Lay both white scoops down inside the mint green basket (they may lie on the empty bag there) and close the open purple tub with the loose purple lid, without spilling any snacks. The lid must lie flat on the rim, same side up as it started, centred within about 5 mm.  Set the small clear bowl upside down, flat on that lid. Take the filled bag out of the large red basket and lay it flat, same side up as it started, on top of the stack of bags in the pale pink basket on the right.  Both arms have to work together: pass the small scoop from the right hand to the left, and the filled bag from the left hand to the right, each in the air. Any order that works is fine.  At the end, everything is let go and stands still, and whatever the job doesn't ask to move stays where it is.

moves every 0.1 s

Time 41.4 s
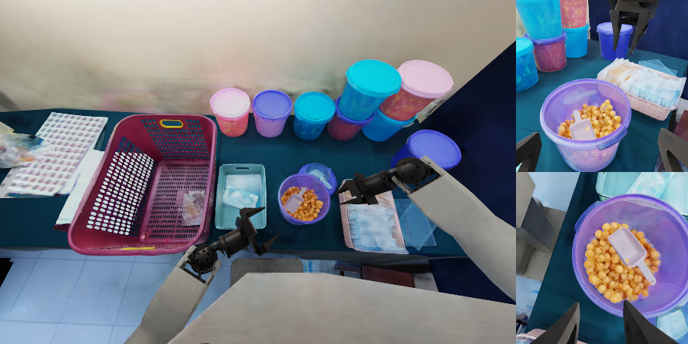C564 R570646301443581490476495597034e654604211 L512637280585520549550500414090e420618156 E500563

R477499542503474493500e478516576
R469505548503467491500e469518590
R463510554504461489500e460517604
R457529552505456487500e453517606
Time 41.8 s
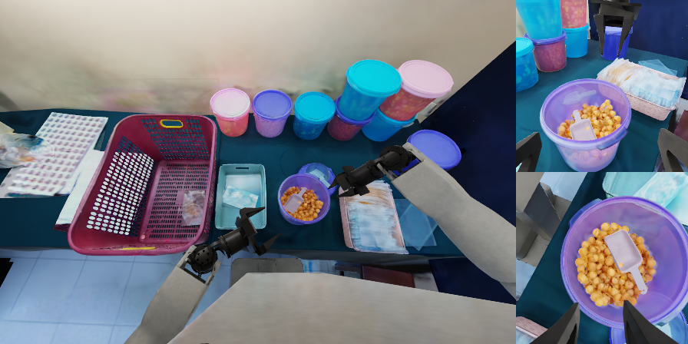C564 R565648307448584482459495591034e650607224 L512637280585520549550500414090e420618156 E500563

R452547549505451486500e447517608
R453561538505453486500e450514597
R455573529505456486500e453512586
R461570522505462487500e460506574
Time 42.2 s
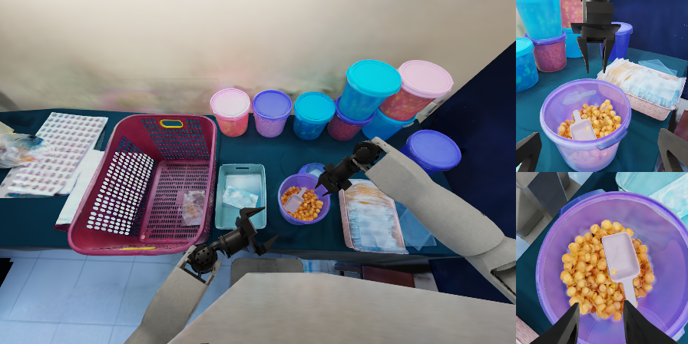C564 R558659311458587472439496579034e643611237 L512637280585520549550500414090e420618156 E500563

R468564515504468489500e468502561
R477547513504476491500e476499547
R486529512503484494500e484498533
R493511511502492497500e491497519
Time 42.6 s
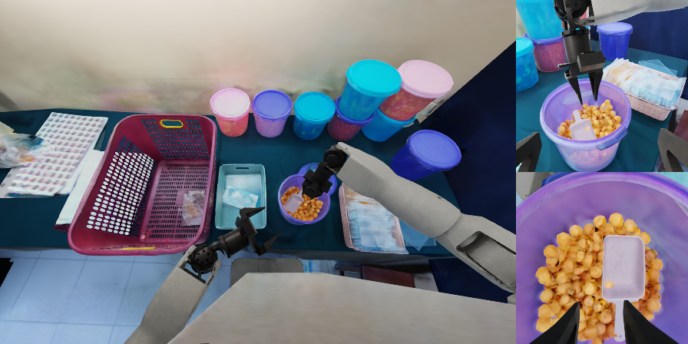C564 R550674312474590465421501561034e636612250 L512637280585520549550500414090e420618156 E500563

R498498509
R502496505
R502499501
hold
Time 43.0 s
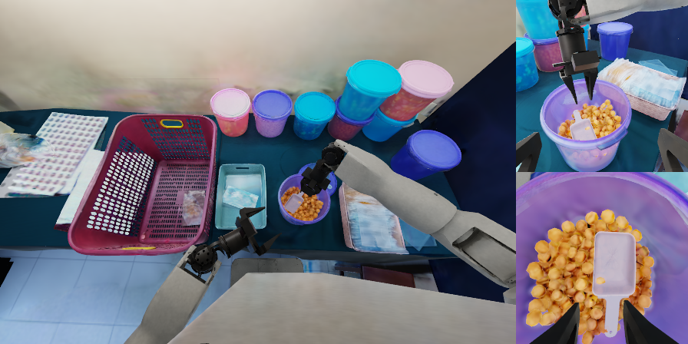C564 R550674314474590466421500561034e635612251 L512637280585520549550500414090e420618156 E500563

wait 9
R500514495500501500500
R500529490500502500500
R498538484
R496539480498501500500e498505492
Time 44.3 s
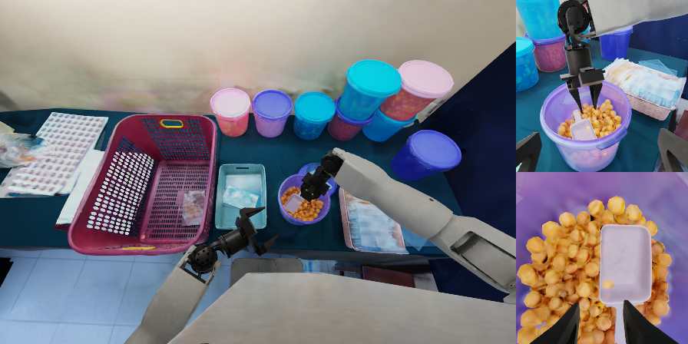C564 R551685311474591468422500563034e634614249 L512637280585520549550500414090e420618156 E500563

R491532484e496504496
R491526490
R491517497
R492514494
